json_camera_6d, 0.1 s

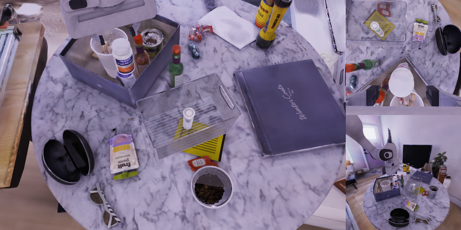R -134 -192 553, -2 47 88, -92 34 -20, 67. Camera 670, 0 -45 -89
{"arm": {"position": [-0.134, -0.192, 0.553], "rotation": [0.399, 0.814, -0.421, -0.917, 0.344, -0.203], "gripper": 0.067}}

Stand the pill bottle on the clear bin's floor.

{"arm": {"position": [-0.132, -0.178, 0.582], "rotation": [0.408, 0.815, -0.412, -0.913, 0.361, -0.190], "gripper": 0.069}}
